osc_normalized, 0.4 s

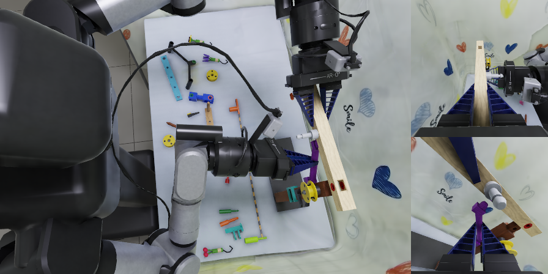R 510 -88 380, 99 -7 -11, 3 -71 70, 13. L 511 -17 451, 4 -90 -44, -100 -5 0, 26. Camera 254 -169 970, 3 27 -96, 99 -12 0

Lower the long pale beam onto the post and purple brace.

[0.000, 0.000, 0.000, 0.000, 0.000, 0.000, 1.00, -0.001, -0.001, -0.050, 0.000, 0.000, 0.000, 0.77]
